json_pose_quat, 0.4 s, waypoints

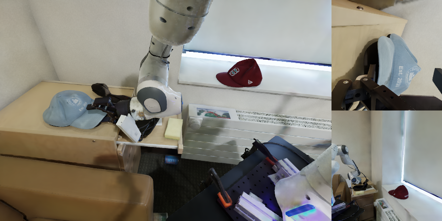R 615 357 76, 60 74 -30, -2 39 92, 83. Camera 81 410 506, 62 -46 -64, -55 -83 7
{"arm": {"position": [0.615, 0.357, 0.076], "rotation": [0.269, 0.166, 0.788, 0.528], "gripper": 0.083}}

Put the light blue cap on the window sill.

{"arm": {"rotation": [0.268, 0.166, 0.788, 0.528], "gripper": 0.021}}
